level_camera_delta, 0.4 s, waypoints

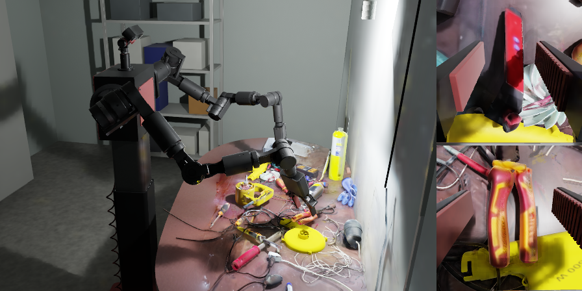R 353 839 1543, 37 87 32, 63 2 -78, 71. L 328 847 2011, 13 99 -5, -29 -1 -96, 48. Camera 904, 0 34 94, 100 0 0

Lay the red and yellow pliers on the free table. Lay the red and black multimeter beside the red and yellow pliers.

R514535514500500500460 L504538499501500500458
